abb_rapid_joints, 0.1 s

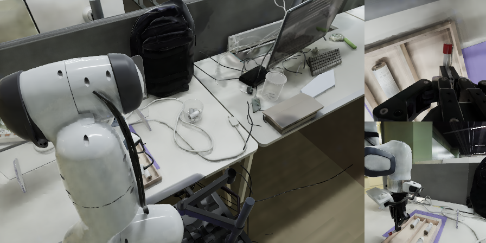R joints -18 10 9 -161 27 171 -19, 350 -67 71, 2 9 -100, 29 95 9, 8. Camera -211 -25 981, 58 -33 -75, -50 -87 0
MoveAbsJ [-17.7,10.5,9.4,-161.1,27.4,171.4,-19.2], vmax, fine, tool0;
g_MoveTo 8.1;

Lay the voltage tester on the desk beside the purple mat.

MoveAbsJ [-17.8,10.9,9.5,-160.6,27.5,171.6,-19.4], vmax, fine, tool0;
g_MoveTo 0.3;
